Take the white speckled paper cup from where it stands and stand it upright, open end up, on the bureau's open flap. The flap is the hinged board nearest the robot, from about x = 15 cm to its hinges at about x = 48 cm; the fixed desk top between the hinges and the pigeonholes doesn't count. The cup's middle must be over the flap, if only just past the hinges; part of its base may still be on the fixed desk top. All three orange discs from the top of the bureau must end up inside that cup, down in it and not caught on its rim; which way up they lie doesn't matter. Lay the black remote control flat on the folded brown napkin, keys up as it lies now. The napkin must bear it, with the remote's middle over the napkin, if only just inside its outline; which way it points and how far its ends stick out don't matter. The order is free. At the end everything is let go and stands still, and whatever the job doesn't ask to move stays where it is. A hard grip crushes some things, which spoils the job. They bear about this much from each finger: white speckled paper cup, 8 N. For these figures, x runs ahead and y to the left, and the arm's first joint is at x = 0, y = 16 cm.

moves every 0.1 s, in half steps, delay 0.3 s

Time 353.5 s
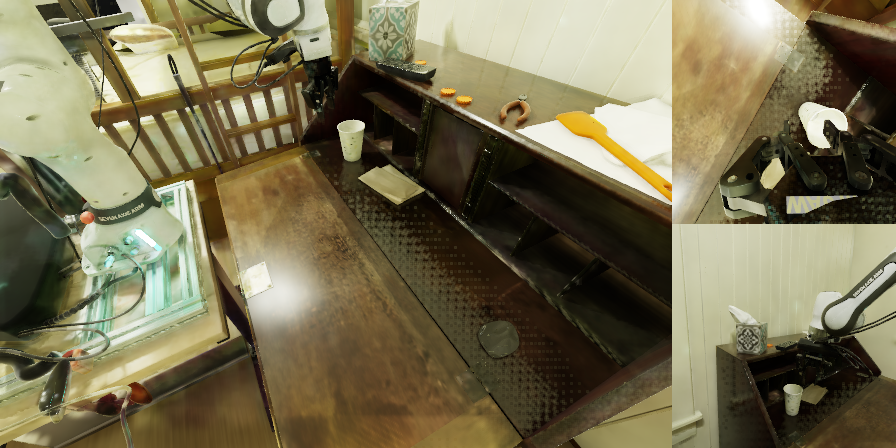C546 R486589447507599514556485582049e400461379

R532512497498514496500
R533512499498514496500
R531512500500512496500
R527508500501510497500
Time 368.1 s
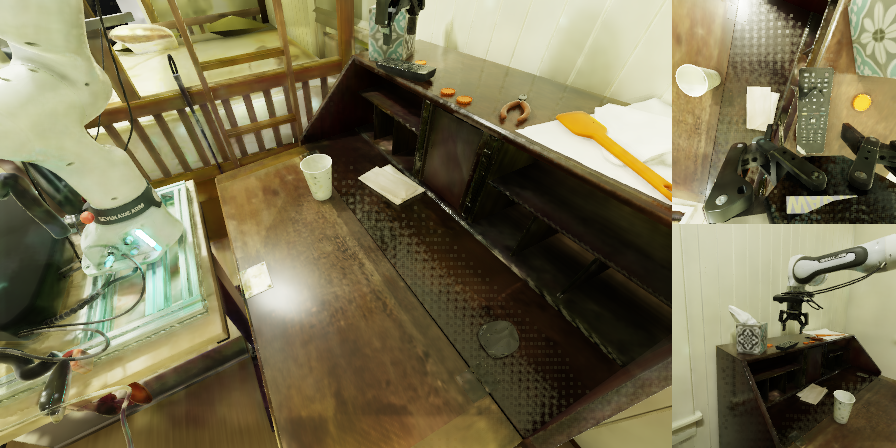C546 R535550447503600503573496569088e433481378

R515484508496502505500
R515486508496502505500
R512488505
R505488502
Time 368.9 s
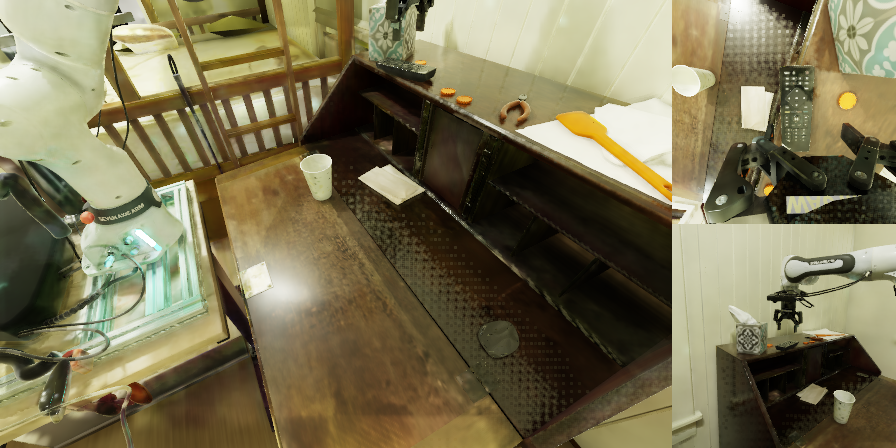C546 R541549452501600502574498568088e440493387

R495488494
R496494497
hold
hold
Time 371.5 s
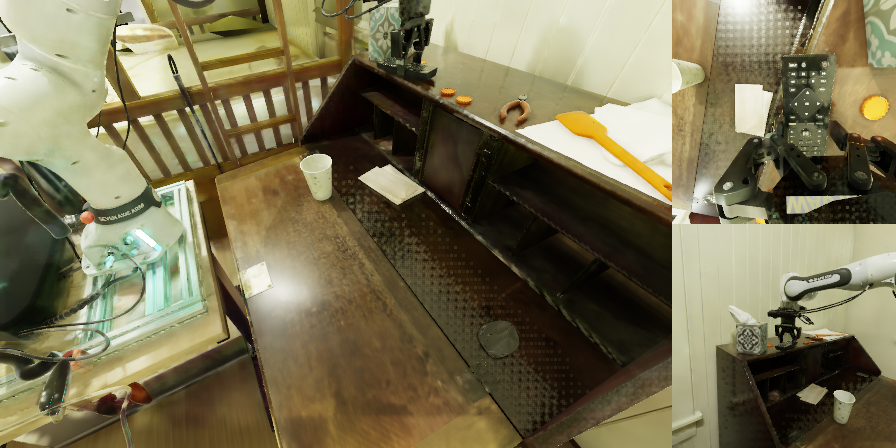C546 R543567450501600500572499570060e441494384

R493456504501502502460
R489422479501500502490
R482396455499498503490
R473412429499494503490
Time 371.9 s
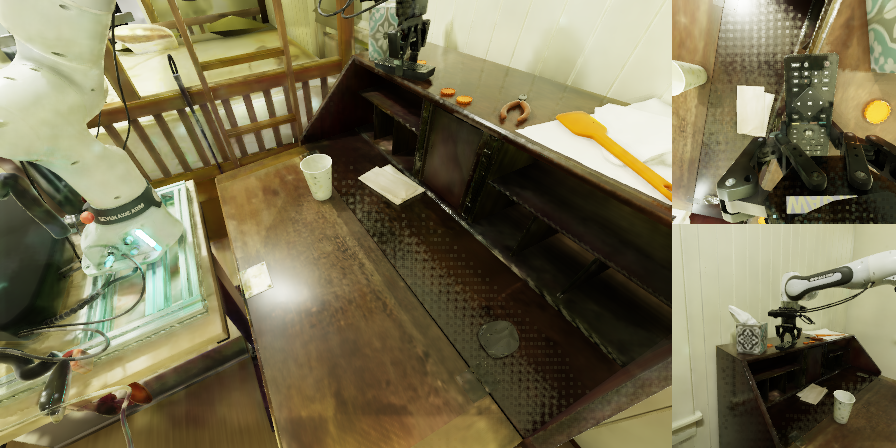C546 R541566451500600501571499570056e440491383

R465442410499490503490
R460474399497486504490
R467494422496488502490
R468510429498488501490
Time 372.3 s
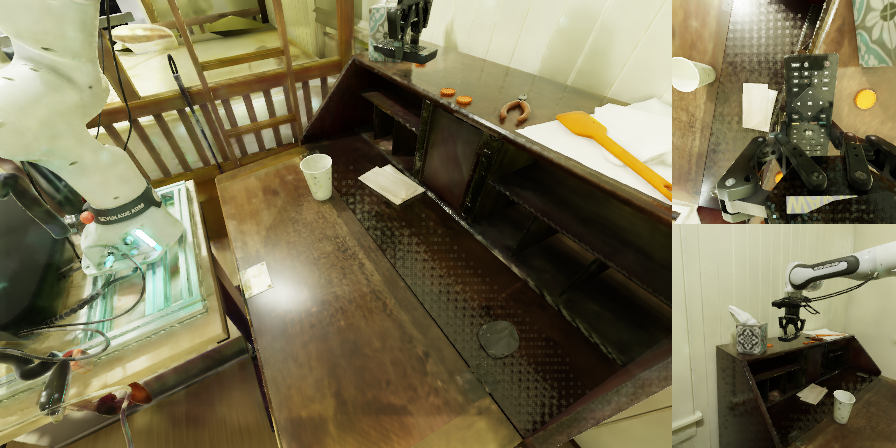C546 R540554446501600502572498570056e436486381

R468518433499486498490
R464522426499484498490
R474512441499486498490
R475520443499486498490
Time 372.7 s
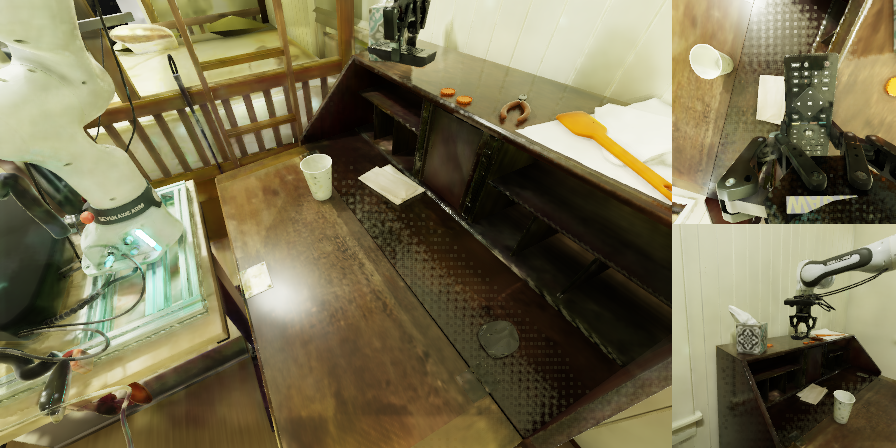C546 R535554433499600501569500572056e430477374

R478530448501484497490
R479544446501482497490
R486532460501484497490
R491542469503484496490
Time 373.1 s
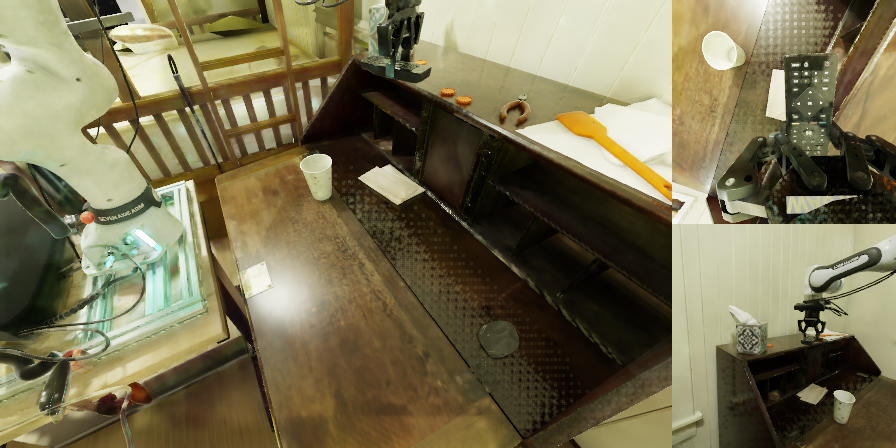C546 R530559423498600500566501575056e424472370

R496550479503484496490
R498564483503482496490
R503546489501484497490
R509550495501484497490
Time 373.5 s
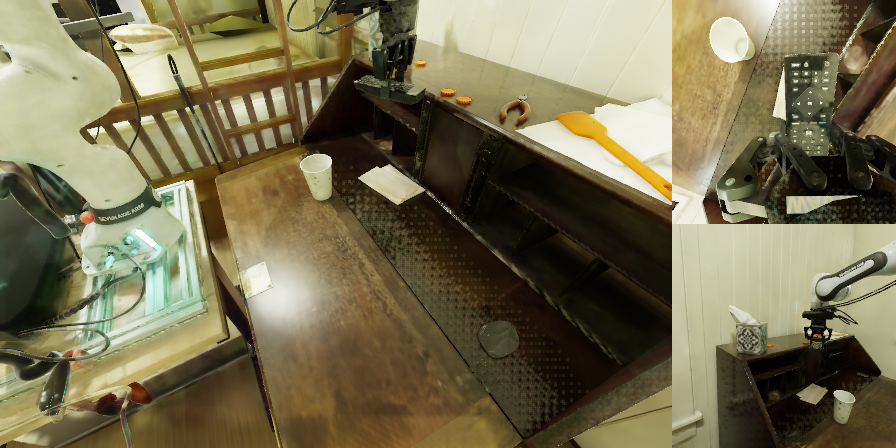C546 R527567415498600500562501578056e421470367

R517556503501484497490
R522572507502484495490
R525558510500486496490
R530568510500484496490
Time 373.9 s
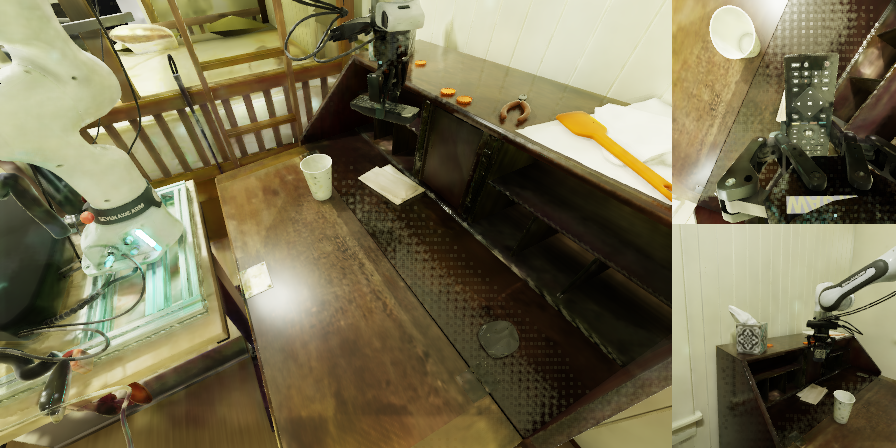C546 R524578412498600500559501581056e421470366

R533572512498482496490
R534584514498480496490
R534566514498484496490
R535572516498484496490
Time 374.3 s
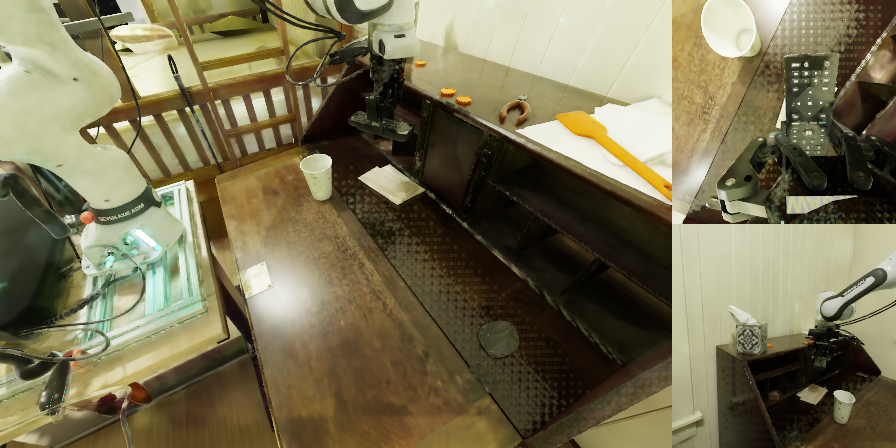C546 R522588412498600502557500582056e424472366

R535572516497482495490
R535576516497482495490
R534568514497482495490
R534562514497484495490
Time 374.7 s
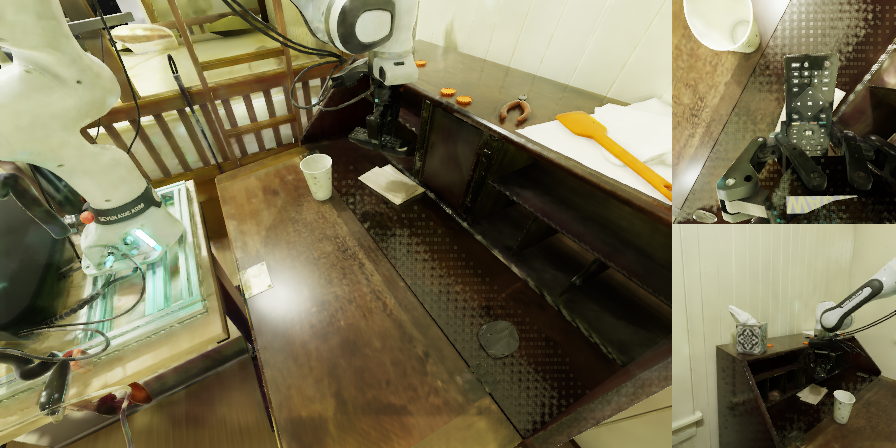C546 R522598412497600502554500584056e428475365

R536552513497484495490
R534542514497486495490
R535536516497486495490
R535530516497486495490
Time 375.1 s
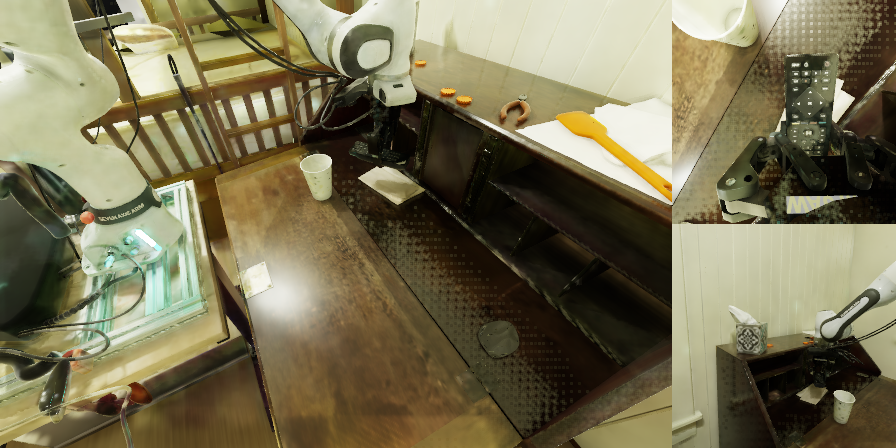C546 R522609412497600502551500586056e433479365

R534526514497486495490
R536524513497488495490
R536524513497488495490
R536526513495488496490
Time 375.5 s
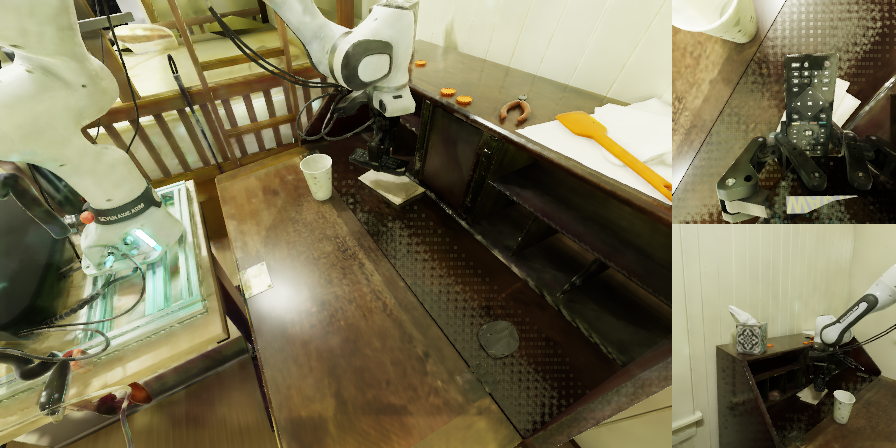C546 R522614412497600502549499587056e435481366

R534522514495488496490
R535516516497488495490
R538510517497488495490
R537506515497488495490
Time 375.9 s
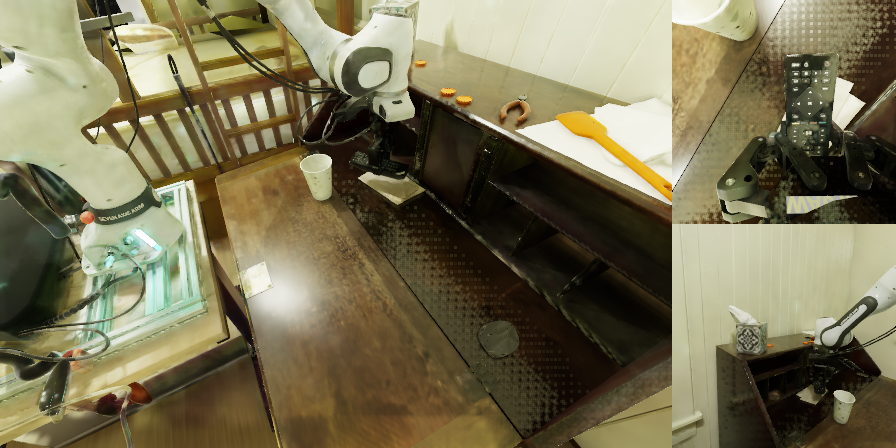C546 R522616411497600502548499587056e436483366

R536506513495490496490
R536506513495490496490
R536504513498492496490
R533500512498494496490
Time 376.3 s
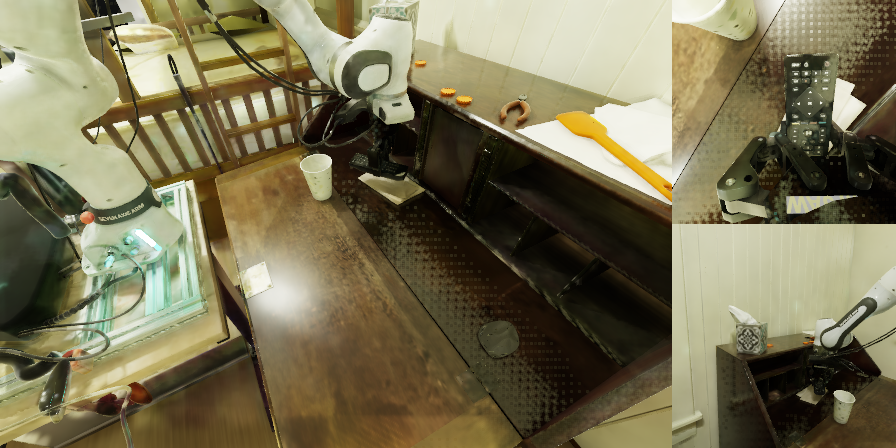C546 R522618412497600502547499588056e437483366

R528496506
R520492499
R510492497
R500494496
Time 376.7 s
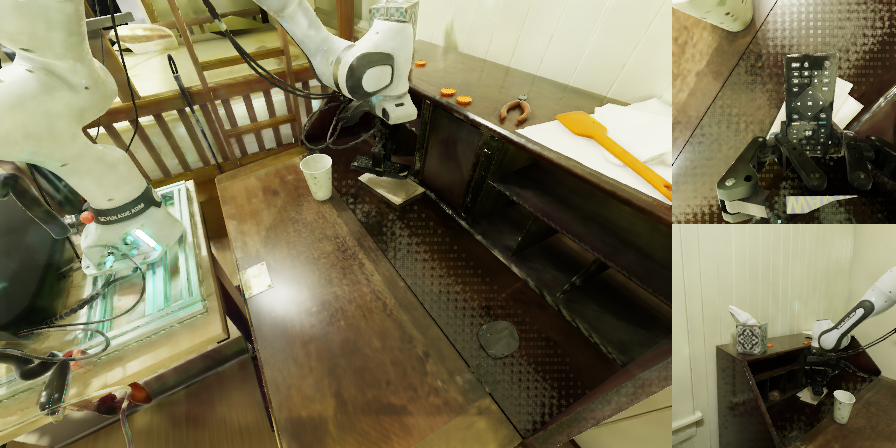C546 R525619414499600501544500590056e438485367

R494496496
R493498499
R493498499
R494498501
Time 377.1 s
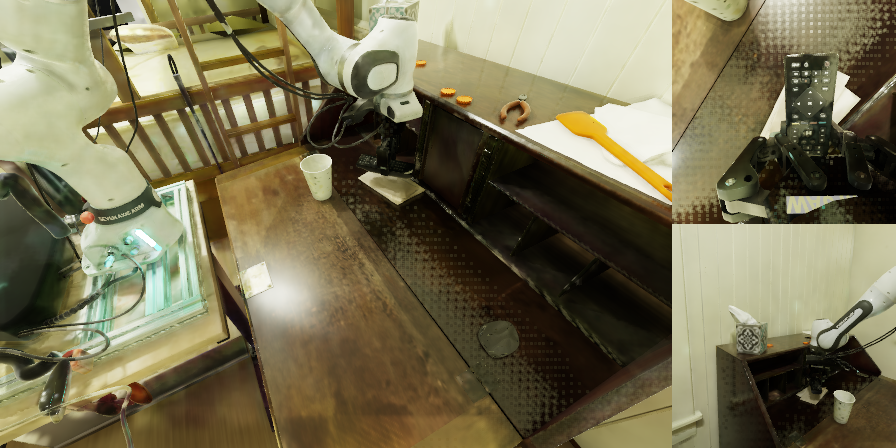C546 R527619413500600501543500590056e439486367

R496498500
R496496500
R495496498
R495496498
R495496498
R495496498
R495496498
R495496498
R495498498
R497498499
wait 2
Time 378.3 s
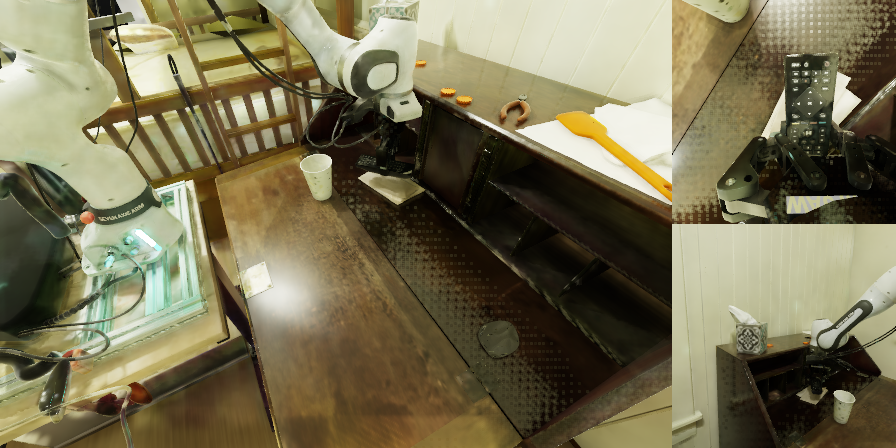C546 R527619413499600500543500590056e439486368

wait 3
R503522501
R505544502
R508556503
R513564507
R514564511
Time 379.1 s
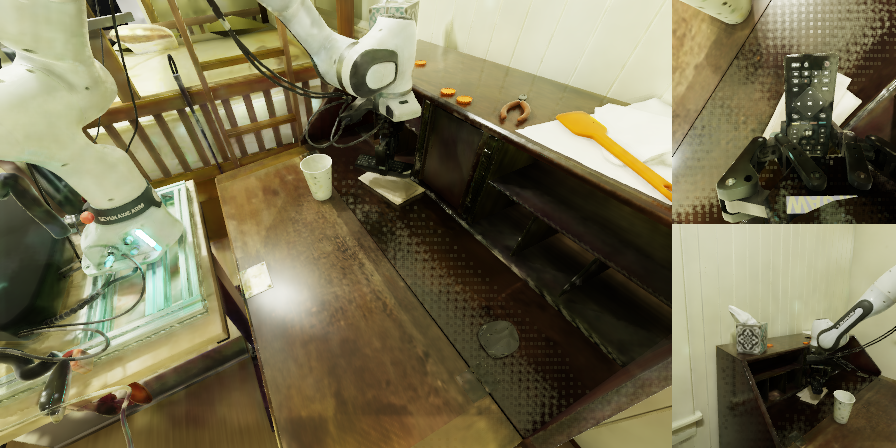C546 R526619413499600500543501590056e439486368

R518560513
R522546513
R524532512
R526522511502500495519
